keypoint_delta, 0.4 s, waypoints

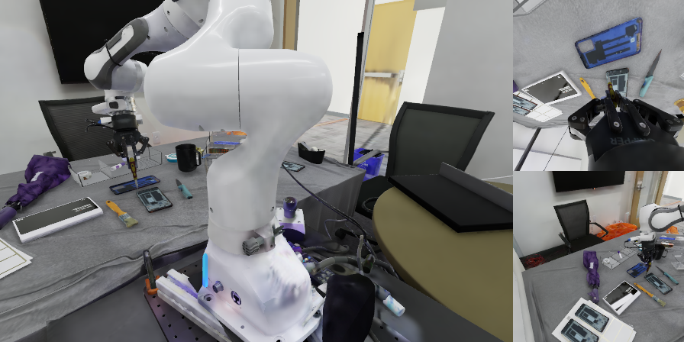R -415 323 829, 16 93 -32, 91 -2 41, 18. Camera 433, 0 38 92, 100 0 0

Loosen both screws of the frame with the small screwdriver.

R503493499514498502482499487
